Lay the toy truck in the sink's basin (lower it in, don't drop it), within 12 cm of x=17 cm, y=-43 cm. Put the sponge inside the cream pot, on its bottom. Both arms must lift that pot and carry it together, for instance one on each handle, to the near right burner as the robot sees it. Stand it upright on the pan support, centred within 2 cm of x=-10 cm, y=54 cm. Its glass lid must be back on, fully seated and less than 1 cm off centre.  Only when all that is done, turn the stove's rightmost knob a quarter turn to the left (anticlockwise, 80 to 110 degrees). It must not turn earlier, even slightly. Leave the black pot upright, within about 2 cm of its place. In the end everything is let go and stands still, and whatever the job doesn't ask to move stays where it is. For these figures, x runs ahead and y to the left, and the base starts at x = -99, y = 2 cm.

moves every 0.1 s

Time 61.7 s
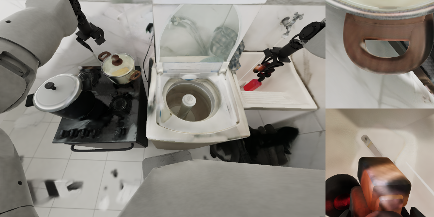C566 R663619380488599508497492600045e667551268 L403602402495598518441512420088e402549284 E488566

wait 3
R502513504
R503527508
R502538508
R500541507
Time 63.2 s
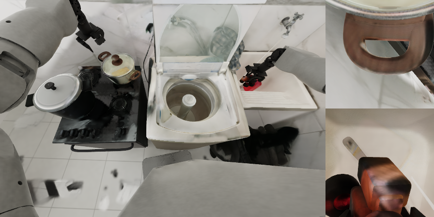C566 R665654386489599508497492600044e656564280 L403602402495598518441512420088e402549284 E488566

R496535502e485522509
R497535500
R497535496
R496530499
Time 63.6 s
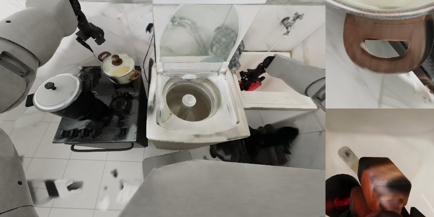C566 R664666386489599507497493600044e652571283 L403602402495598518441512420088e402549284 E488566

R498524502
R497520500
R497511500500500500522
R499504499500501500522
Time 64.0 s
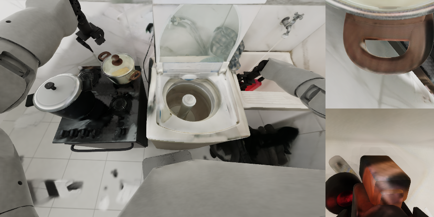C566 R663674387489599508497492600056e648575286 L403602402495598518441512420088e402549284 E488566

R500499500500501500517
hold
R501498500
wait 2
R502484499
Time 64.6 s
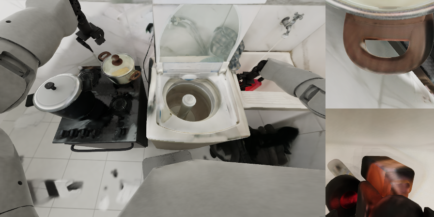C566 R662674387489599508497492600064e647575286 L403602402495598518441512420088e402549284 E488566

R503469498
R506449497
R508435498
R508433498
